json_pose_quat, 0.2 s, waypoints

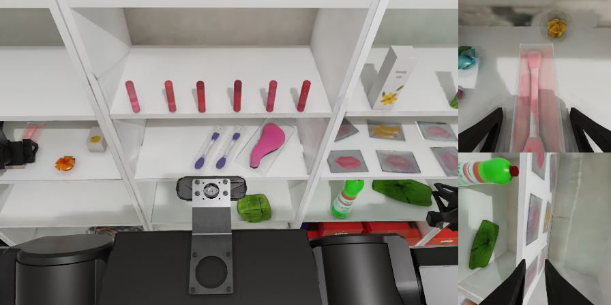R 283 -556 60, 91 19 -38, 37 8 92, 21. L 471 573 15, 80 4 -60, 4 -100 0, 76. Camera -144 -15 715, 65 -2 -76, -2 -100 1
{"right": {"position": [0.283, -0.556, 0.060], "rotation": [0.350, 0.525, 0.644, 0.432], "gripper": 0.021}, "left": {"position": [0.471, 0.573, 0.015], "rotation": [0.012, -0.895, -0.018, -0.445], "gripper": 0.076}}

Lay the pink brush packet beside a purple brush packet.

{"right": {"rotation": [0.350, 0.526, 0.644, 0.432], "gripper": 0.022}, "left": {"position": [0.470, 0.573, 0.012], "rotation": [0.011, -0.897, -0.018, -0.442], "gripper": 0.077}}
